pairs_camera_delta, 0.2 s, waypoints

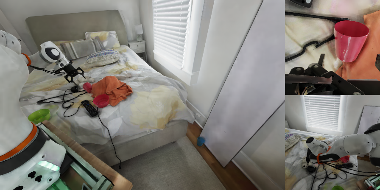R -537 -117 988, 42 72 55, 71 -64 29, 87. Camera 527, -8 -81 -59

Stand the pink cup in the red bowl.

position x=+4 y=-2 z=+13 rotation rx=+1.5 ry=+2.0 rz=-0.4 grip=+1
